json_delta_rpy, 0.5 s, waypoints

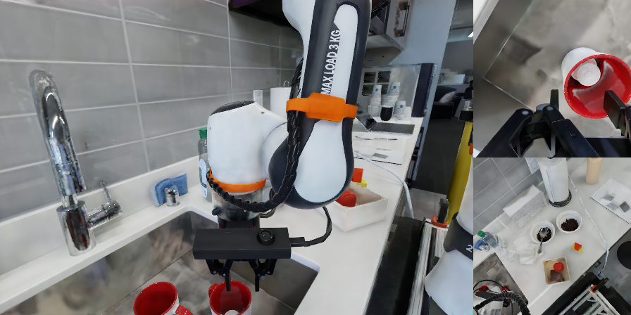R 331 202 -23, -2 0 -100, 78 63 -2, 48. Camera 97 456 353, 65 -70 -31, -74 -67 -4

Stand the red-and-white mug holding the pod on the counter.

{"arm": {"position": {"x": -9.7, "y": -7.9, "z": -33.7}, "rotation": {"roll": 0.3, "pitch": -1.1, "yaw": -0.1}, "grip": 0.58}}
